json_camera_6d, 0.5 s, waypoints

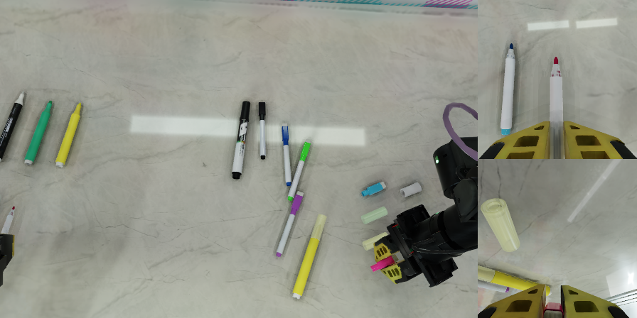R 219 155 690, -42 48 77, 41 86 -32, 10. L -366 124 707, 5 -17 98, 99 11 -3, 8. Camera 755, 0 -35 -94
{"right": {"position": [0.219, 0.155, 0.690], "rotation": [0.813, -0.182, 0.553, 0.406, 0.858, -0.315], "gripper": 0.010}, "left": {"position": [-0.366, 0.124, 0.707], "rotation": [0.105, -0.980, -0.171, 0.993, 0.112, -0.032], "gripper": 0.008}}

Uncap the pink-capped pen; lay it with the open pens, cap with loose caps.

{"right": {"position": [0.227, 0.165, 0.717], "rotation": [0.836, -0.186, 0.517, 0.393, 0.859, -0.327], "gripper": 0.000}, "left": {"position": [-0.370, 0.108, 0.730], "rotation": [0.142, -0.949, -0.281, 0.984, 0.166, -0.063], "gripper": 0.000}}
